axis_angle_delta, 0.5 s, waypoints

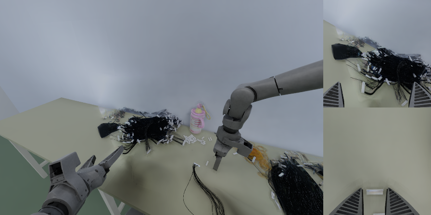R 268 -264 18, 0 0 -100, -79 61 0, 39. L 214 250 176, 93 -2 -36, 11 -94 33, 119. Base. Camera -118 25 589, 86 0 -50, 0 -100 0

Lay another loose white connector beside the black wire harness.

right position: 2.6 -3.8 2.9; rotation: 0.05 0.03 -1.00 10.0; gripper: 4.2
base: 0.0 0.0 0.0
